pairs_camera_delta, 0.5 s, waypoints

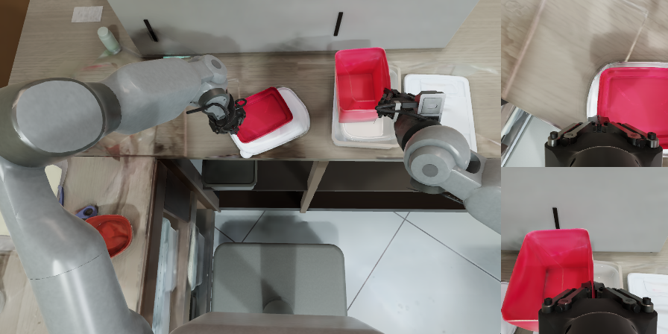R 319 -180 816, 5 -54 84, 100 -2 -7, 5. L -41 -94 953, 16 24 96, 86 -51 -1, 3. Camera 918, -7 -30 -95

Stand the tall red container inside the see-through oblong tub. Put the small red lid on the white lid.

R: position x=+27 y=-1 z=+3 rotation rx=-2.5 ry=-1.2 rz=+5.1 grip=-5 | L: position x=+15 y=-1 z=+0 rotation rx=+0.2 ry=+0.9 rz=+1.3 grip=-3
